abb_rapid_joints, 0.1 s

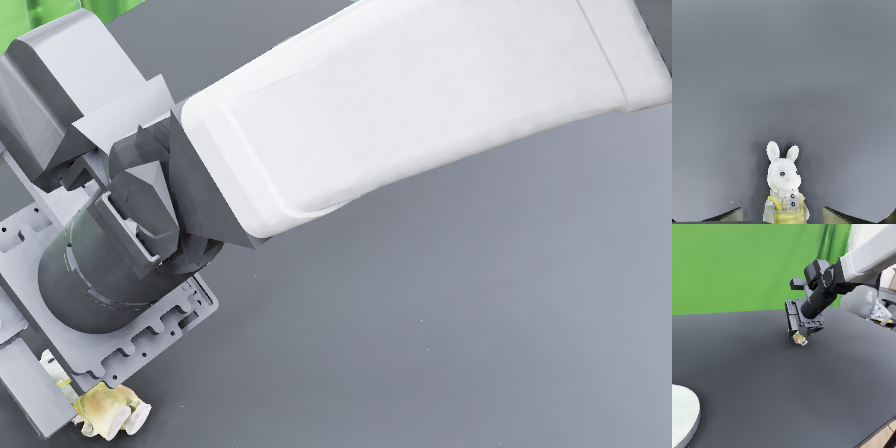R joints -1 131 92 -11 2 1, 549 -13 34, 66 -5 -75, -5 -100 2, 69. Camera 188 237 475, 47 -64 -61, -80 -59 0
MoveAbsJ [-0.7,130.7,92.4,-10.6,2.3,0.8], vmax, fine, tool0;
g_MoveTo 68.8;

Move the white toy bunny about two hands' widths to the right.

MoveAbsJ [-1.3,133.7,94.2,-10.7,0.5,-0.3], vmax, fine, tool0;
g_MoveTo 55.8;
